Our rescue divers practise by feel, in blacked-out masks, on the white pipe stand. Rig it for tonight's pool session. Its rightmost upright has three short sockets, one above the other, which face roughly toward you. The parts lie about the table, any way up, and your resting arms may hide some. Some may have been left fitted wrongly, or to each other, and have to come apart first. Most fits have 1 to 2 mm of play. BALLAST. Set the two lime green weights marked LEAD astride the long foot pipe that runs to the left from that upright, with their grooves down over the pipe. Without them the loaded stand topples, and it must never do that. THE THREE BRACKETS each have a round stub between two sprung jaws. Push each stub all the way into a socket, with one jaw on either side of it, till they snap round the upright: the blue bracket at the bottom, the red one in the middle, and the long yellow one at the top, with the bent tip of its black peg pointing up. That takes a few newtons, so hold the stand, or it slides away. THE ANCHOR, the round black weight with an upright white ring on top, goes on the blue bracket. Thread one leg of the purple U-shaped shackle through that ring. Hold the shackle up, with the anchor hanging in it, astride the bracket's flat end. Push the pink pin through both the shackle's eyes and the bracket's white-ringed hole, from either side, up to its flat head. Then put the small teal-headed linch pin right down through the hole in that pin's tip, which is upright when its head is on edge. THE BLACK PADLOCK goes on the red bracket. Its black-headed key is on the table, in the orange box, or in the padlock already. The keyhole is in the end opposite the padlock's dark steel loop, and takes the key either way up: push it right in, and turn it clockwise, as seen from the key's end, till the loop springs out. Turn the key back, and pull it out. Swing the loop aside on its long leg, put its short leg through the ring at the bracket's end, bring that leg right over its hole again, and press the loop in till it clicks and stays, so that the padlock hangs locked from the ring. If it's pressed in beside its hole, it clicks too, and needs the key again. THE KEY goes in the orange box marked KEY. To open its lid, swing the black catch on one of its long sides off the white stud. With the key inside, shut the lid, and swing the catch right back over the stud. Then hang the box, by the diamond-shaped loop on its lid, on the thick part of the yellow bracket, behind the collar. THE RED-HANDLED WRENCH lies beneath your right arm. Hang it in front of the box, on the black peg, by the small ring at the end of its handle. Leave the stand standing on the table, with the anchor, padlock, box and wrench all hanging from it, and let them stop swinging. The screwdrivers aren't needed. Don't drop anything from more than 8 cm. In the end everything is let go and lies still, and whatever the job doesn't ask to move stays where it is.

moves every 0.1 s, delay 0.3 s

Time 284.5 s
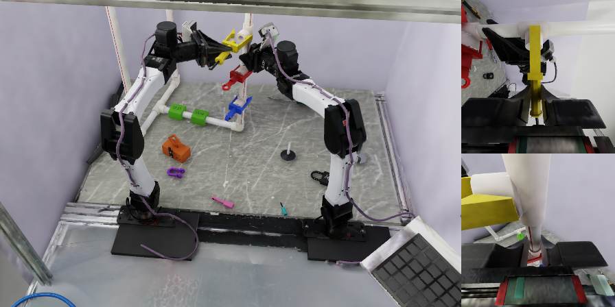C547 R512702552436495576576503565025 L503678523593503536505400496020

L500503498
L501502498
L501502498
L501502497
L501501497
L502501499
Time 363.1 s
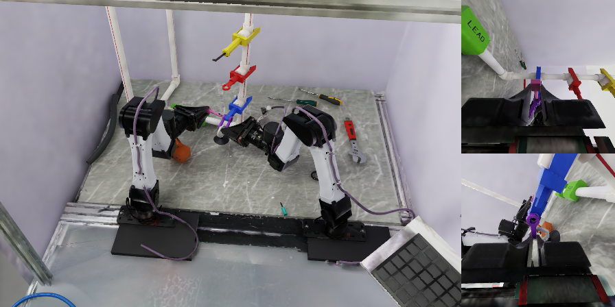C547 R494759518423495563524590536010 L480753542554499584499400499019

L507502491501498504490
L508503489501499503490
L510503487
R498500498 L512503484500502503490
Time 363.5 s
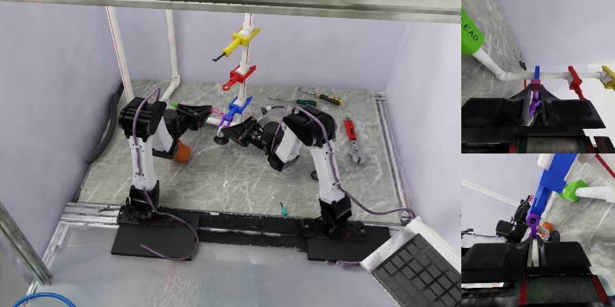C547 R495759518423495563524590536010 L482752542552498586501400496019

R498500499 L515503482500503503490
R498500498 L518503480500505502490
R498500498 L521504478501506502490
R497500497 L524504476501508502490
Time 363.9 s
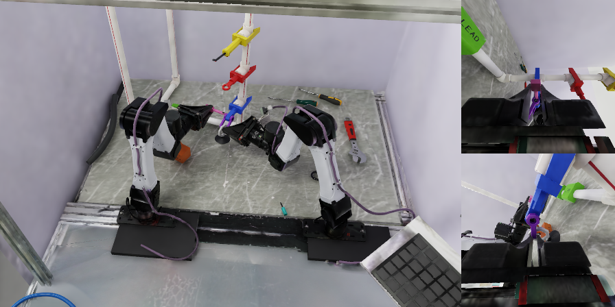C547 R495759519424495564524590536010 L483752542547498588502400497019

R497500496 L526504474501510502490
R497500496 L528504473500512502490
R497500496 L529504472500513502490
R497500496 L532504471500515502490
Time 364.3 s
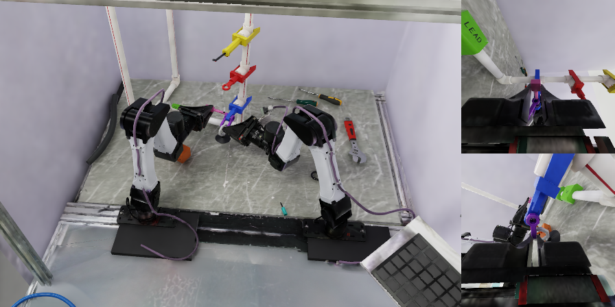C547 R496759520424495565525590535010 L483752542541498591503400497019

R497500496 L534504469500516502490
R497500497 L535504468500517502490
R497500497 L535504468500518502490
R497500497 L534504468500519502490
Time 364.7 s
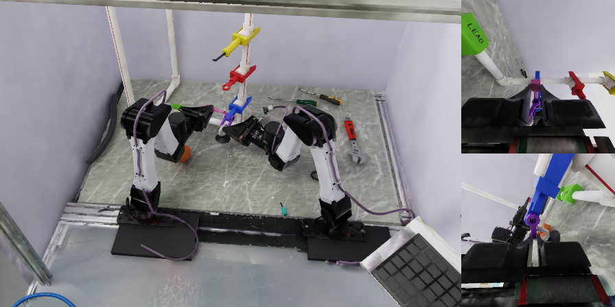C547 R496759520424495565525590535010 L483752542538498593503400497019

L530504470500518503490
L530504470500518503490
L530504470500518503490
L530504470500519502490
